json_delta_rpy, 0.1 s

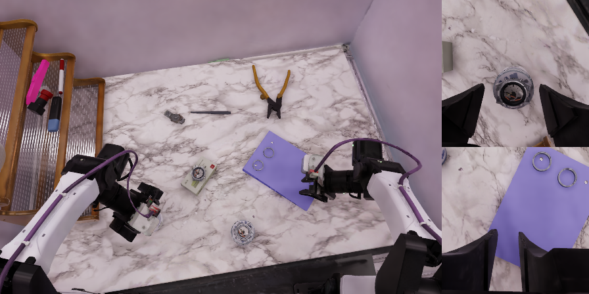R 285 -259 76, 21 75 -62, 97 -23 4, 28. L 221 174 96, -33 -53 -78, -84 54 -1, 78. Camera 74 -24 891, 39 -1 -92, -6 -100 -1

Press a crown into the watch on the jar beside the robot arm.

{"right": {"position": {"x": 2.0, "y": -6.8, "z": -5.2}, "rotation": {"roll": 1.1, "pitch": 0.1, "yaw": -1.3}, "grip": 0.32}, "left": {"position": {"x": -0.4, "y": 0.1, "z": -0.1}}}
